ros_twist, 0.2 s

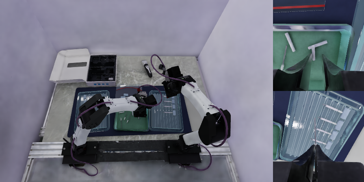R 284 -221 145, 39 11 -91, 28 -96 0, 4. L 204 -48 30, 35 -3 -93, -6 -100 1, 20. Camera -177 2 965, 52 -3 -86, -2 -100 3

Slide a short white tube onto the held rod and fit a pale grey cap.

right_twist: {linear: {x: 0.000, y: 0.000, z: 0.000}, angular: {x: 0.00, y: 0.00, z: 0.00}}
right_gripper: {position: 0.000}
left_twist: {linear: {x: -0.002, y: -0.001, z: 0.001}, angular: {x: 0.00, y: 0.00, z: 0.00}}
left_gripper: {position: 0.020}
